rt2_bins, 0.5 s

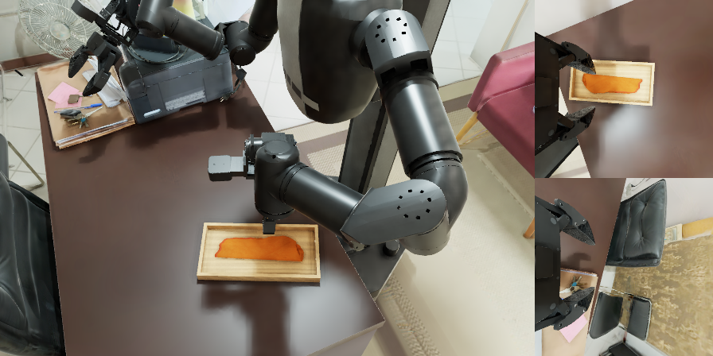R 598 -334 206, 79 21 -57, 27 -96 2, 92. L 247 208 111, 7 -2 -100, -36 -93 0, 74. Camera 441 716 978, -22 -57 -79, -93 38 -1

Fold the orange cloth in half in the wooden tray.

0 128 128 128 128 128 128 0 127 128 128 128 129 128 41
